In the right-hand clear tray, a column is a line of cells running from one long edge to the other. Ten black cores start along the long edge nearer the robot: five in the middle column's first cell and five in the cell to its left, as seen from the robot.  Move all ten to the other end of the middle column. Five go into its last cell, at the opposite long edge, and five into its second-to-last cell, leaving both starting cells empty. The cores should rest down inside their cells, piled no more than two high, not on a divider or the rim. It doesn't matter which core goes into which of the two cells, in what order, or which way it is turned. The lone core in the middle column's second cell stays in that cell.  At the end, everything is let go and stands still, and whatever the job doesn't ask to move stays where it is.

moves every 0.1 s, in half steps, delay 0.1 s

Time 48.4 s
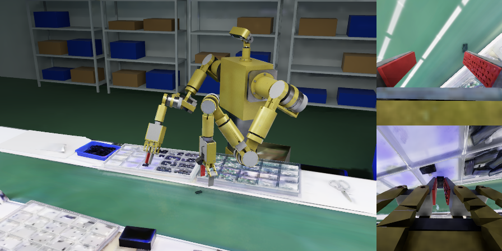C520 R442710669475587457587500450013e479652779 L517696592500600501465499594084e563667597

R502516501
R498518506
R496514505
R499508502
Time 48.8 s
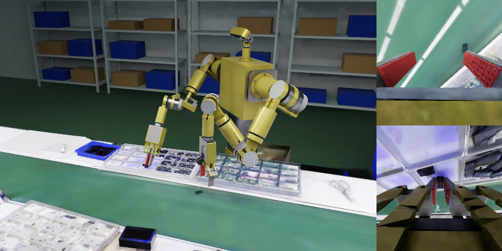C520 R442712669475587457587500450013e480653779 L517696592500600501465499594084e563667597

R500504500500500500508e510508495
R500502500500500500508e510508495
R503500499500500500507
hold
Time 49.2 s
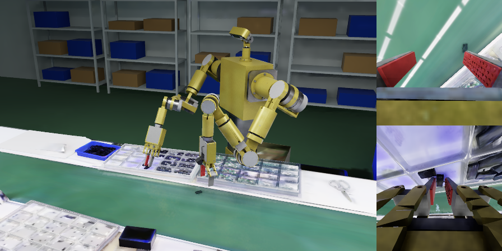C520 R442713669475587457587500450019e481655779 L517696592500600501465499594084e563667597

hold
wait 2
R503490499
R503478497
R503450497500500500508
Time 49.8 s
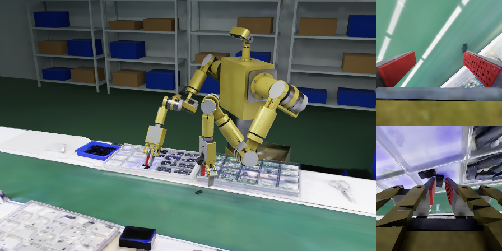C520 R442712670475587457587501450019e481654779 L517696592500600501465499594084e563667597

R501420498500500500508
R499448497500500500506
R499486497
hold
